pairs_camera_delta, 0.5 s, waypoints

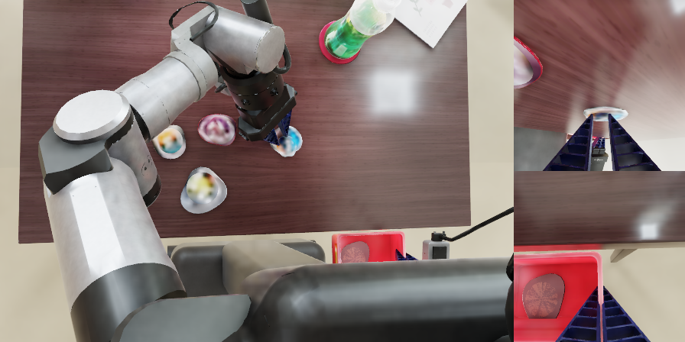R 302 173 959, -18 -47 87, 98 -2 19, 5. L 45 -66 881, 23 41 88, 67 -73 17, 22. Camera 865, 18 -6 -98

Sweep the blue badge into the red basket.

R: position x=+0 y=+0 z=+0 rotation rx=+0.0 ry=+0.0 rz=+0.1 grip=-5 | L: position x=+20 y=+17 z=+3 rotation rx=-0.3 ry=+0.0 rz=+1.8 grip=+1
